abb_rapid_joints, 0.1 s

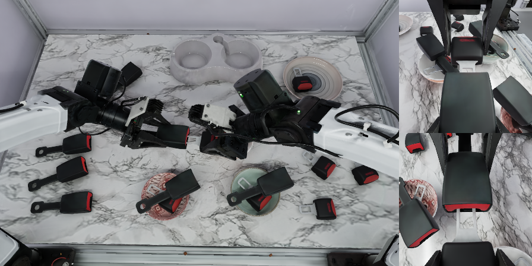R joints 47 101 74 -24 -25 -23, 264 -18 149, 8 70 -71, 98 -17 -5, 52. L joints -27 104 65 -20 60 50, 281 88 142, -16 -88 -44, -99 15 7, 49. Camera 1 -6 720, 44 2 -90, 1 -100 -1
T_ROB_R: MoveAbsJ [46.8,101.5,73.8,-23.8,-25.3,-23.5], vmax, fine, tool0;
T_ROB_R: g_MoveTo 51.8;
T_ROB_L: MoveAbsJ [-27.1,103.7,64.8,-19.8,59.9,49.7], vmax, fine, tool0;
T_ROB_L: g_MoveTo 48.6;

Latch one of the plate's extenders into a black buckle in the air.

T_ROB_R: MoveAbsJ [48.4,104.9,78.2,-21.1,-25.1,-22.2], vmax, fine, tool0;
T_ROB_R: g_MoveTo 10.4;
T_ROB_L: MoveAbsJ [-27.7,103.7,65.7,-18.2,61.1,49.5], vmax, fine, tool0;
T_ROB_L: g_MoveTo 5.0;
